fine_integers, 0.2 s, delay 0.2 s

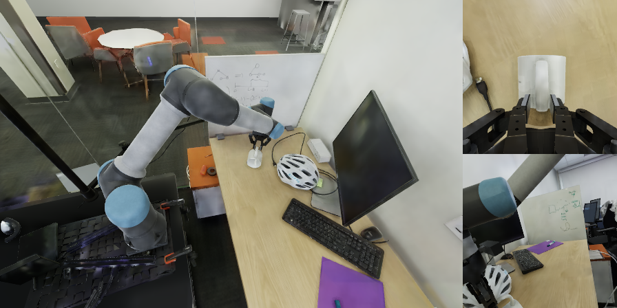R 626 350 119, -9 -14 -99, -86 51 0, 27. Camera 199 -349 913, 24 63 -74, 95 -30 5
62604,34980,11923,14878,-25964,1210,2685

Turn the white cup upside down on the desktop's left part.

62470,35348,11892,13528,-23477,3283,2698
